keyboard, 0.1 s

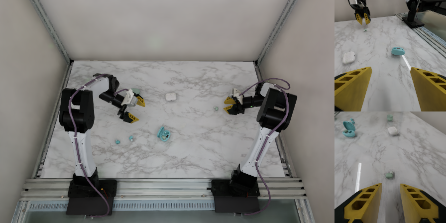R 315 915 568, -80 57 17, 21 0 98, 38. L -115 847 486, 85 44 -28, -31 0 -95, 76. Camera 956, 1 86 50, 100 -1 0

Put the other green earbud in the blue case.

-
